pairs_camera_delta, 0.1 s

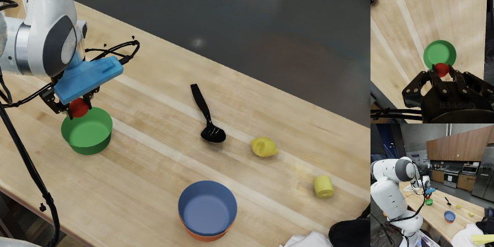R -242 -32 1047, 0 62 79, -78 49 -39, 45. Camera 897, 0 -62 -79

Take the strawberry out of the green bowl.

position x=+35 y=+23 z=-18 rotation rx=+0.0 ry=+5.3 rz=+6.8 grip=-41
